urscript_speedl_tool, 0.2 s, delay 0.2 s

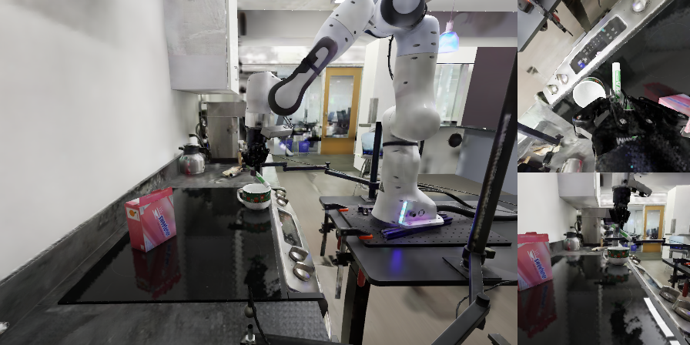R -13 245 893, -5 100 3, -64 -1 -77, 18. Camera 433, 0 27 96, 100 0 0

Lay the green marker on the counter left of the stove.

speedl(in_tool([0.070, 0.081, 0.004, 0.00, 0.12, 0.07]), a=5)
rq_move(255)
